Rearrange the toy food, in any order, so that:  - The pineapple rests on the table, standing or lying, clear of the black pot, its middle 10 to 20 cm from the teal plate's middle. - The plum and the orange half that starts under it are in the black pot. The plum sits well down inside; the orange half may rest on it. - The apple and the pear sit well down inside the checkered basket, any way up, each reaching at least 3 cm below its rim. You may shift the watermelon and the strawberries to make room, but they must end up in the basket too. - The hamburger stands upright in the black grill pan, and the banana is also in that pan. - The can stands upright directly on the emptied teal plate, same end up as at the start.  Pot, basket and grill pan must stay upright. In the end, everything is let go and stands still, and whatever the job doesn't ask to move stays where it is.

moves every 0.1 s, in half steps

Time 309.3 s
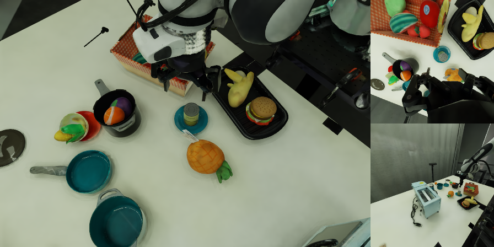C563 R498624329499600497596501472088e580485371

R534448522508504497500
R530476522508506499500
R528490522508506499500
R526494519508506499500
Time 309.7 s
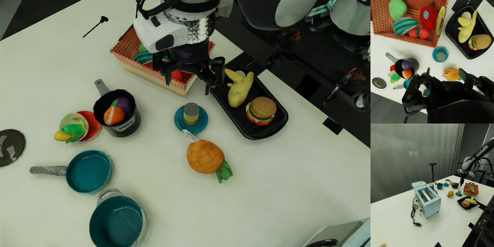C563 R500620330499600498596500472088e583483373

R522492517506504499500
R519490512506504499500
R513488508
R507490505
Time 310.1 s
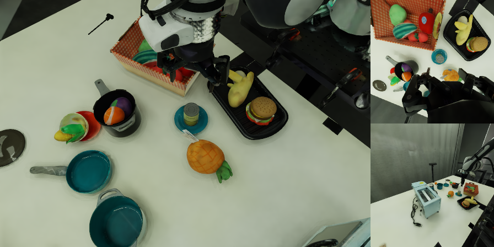C563 R502619332499600501596501470088e585482373

R502494502
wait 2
R498504500
R498504500
R498504498
R498504498
R498504498
R498504498
R498504498
R498504498
R498504498
R498504498
R498504498
